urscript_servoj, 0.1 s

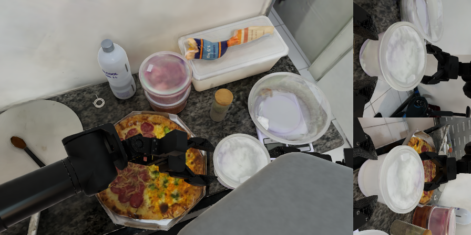R joints -109 -139 148 -135 -25 -6 45, 214 -215 77, 45 77 -46, 87 -50 1, 68. L joints -78 44 -106 -113 49 7 -33, 270 -94 78, -31 -81 -50, -93 36 -1, 68. Camera 151 62 754, 39 -14 -91, -33 -94 0
servoj([-1.8937, -2.4337, 2.5837, -2.3518, -0.4326, -0.1076, 0.7839]) # right
rq_move(67) # right
servoj([-1.3578, 0.7673, -1.8458, -1.9796, 0.8607, 0.1170, -0.5701]) # left
rq_move(68) # left

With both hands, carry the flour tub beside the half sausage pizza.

servoj([-1.8727, -2.4519, 2.5604, -2.3385, -0.4394, -0.1325, 0.8029]) # right
rq_move(51) # right
servoj([-1.3675, 0.7926, -1.8458, -1.9855, 0.8610, 0.1165, -0.5907]) # left
rq_move(51) # left
